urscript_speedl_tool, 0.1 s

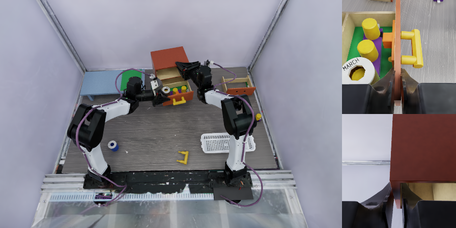R 32 686 708, -48 0 88, 0 100 0, 8. L -24 768 551, 95 20 24, 24 2 -97, 8. Camera 929, -1 86 51, 100 1 0

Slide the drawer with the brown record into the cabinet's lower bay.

speedl(in_tool([0.000, 0.000, 0.000, 0.00, 0.00, 0.00]), a=5) # right
rq_move(255) # right
speedl(in_tool([0.000, 0.000, 0.000, 0.00, 0.00, 0.00]), a=5) # left
rq_move(255) # left
